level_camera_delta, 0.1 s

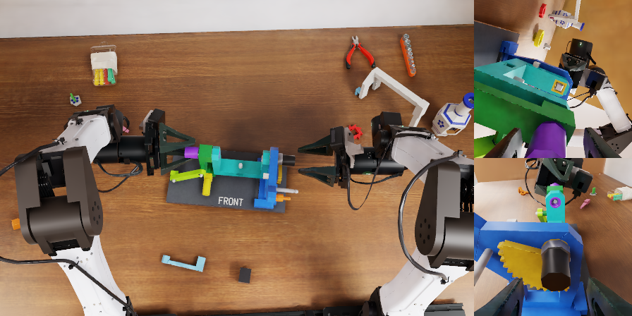R 147 773 296, -98 17 6, 7 4 100, 45. L -96 779 324, 99 15 8, 12 -93 35, 43. Camera 906, 1 93 36, 100 -1 0

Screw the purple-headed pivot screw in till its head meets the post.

R500500500500500500501 L500499496438491495501
